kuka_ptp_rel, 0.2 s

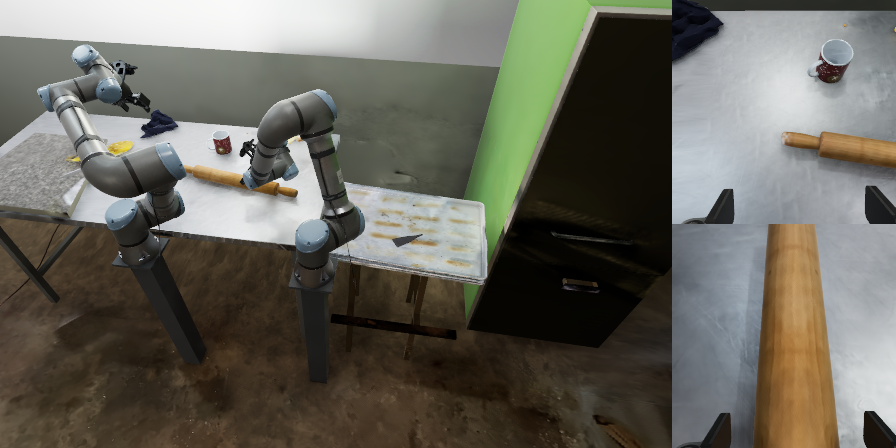R joints -44 -115 -124 2 111 -30, 451 53 63, 10 61 -78, 99 -16 0, 87. L joints -45 -53 -111 -86 69 42, 375 408 413, 47 -3 -88, 0 -100 3, 87. Camera -925 -577 1210, 70 11 -71, 15 -99 0

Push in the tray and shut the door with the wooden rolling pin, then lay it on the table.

R: PTP_REL {A1 -0.01, A2 1.46, A3 0.28, A4 -1.74, A5 0.01, A6 -0.01}
R: GRIP(87.6)
L: GRIP(87.6)
